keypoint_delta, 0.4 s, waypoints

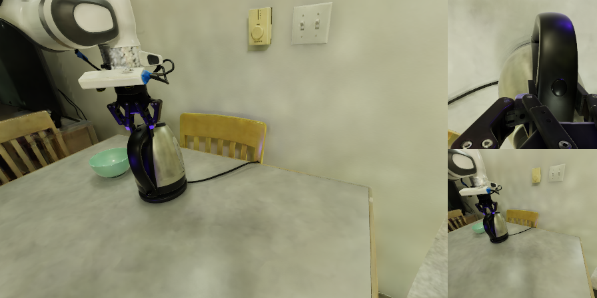R -237 221 556, 0 100 -1, -100 0 5, 42. Camera 443, -3 45 89, 100 7 0

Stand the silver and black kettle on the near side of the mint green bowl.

R499475494458500503539500499
